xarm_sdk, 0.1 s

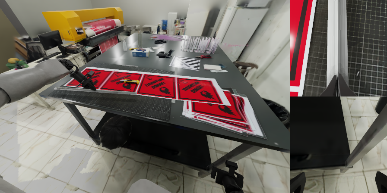R 451 -272 -220, 80 -5 -60, 4 -99 14, 89. L 500 643 58, 17 -55 -81, -95 -31 1, 3. Base. Head 24 42. Camera 127 80 510, 67 30 -68, 41 -91 -1
right.set_servo_cartesian([451.2, -272.3, -220.1, 167.1, -52.2, 12.6])
right.set_gripper_position(844)
left.set_servo_cartesian([500.5, 643.4, 58.2, 179.6, -35.5, -72.0])
left.set_gripper_position(25)
base.move(0.0, 0.0, 0.0)
head.move(24.2, 42.4)

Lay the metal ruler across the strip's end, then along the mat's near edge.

right.set_servo_cartesian([451.0, -272.3, -220.3, 167.2, -52.2, 12.6])
left.set_servo_cartesian([513.6, 651.7, 62.3, 179.4, -34.8, -61.3])
left.set_gripper_position(0)
head.move(24.2, 42.5)
